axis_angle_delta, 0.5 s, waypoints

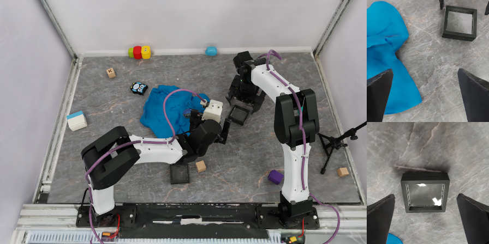R 422 -192 47, 21 -12 -97, -47 -88 1, 85. L 312 -65 91, 85 -33 -41, -35 -94 4, 85. Camera -167 9 953, 49 3 -87, 1 -100 -3

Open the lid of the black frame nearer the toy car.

right position: -0.2 -0.2 0.7; rotation: -0.07 0.83 -0.56 1.0
left position: 3.2 -8.3 -3.8; rotation: 0.08 -0.53 -0.84 10.0
